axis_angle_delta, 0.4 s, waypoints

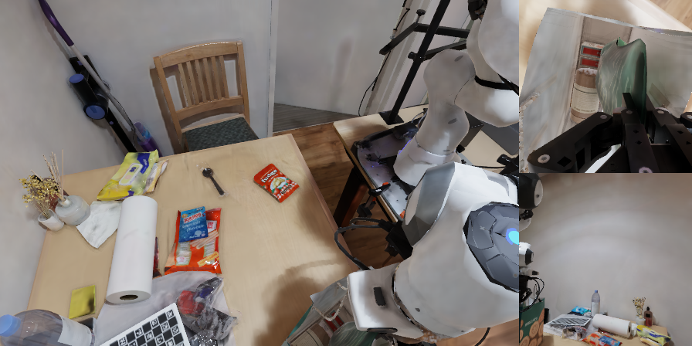R 454 396 247, -1 1 -100, -50 87 1, 10. Camera 674 429 788, -17 -61 -77, -96 27 0

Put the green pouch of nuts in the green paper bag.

position: -0.1 -0.4 0.4; rotation: -0.57 -0.80 -0.18 0.5; gripper: 0.0
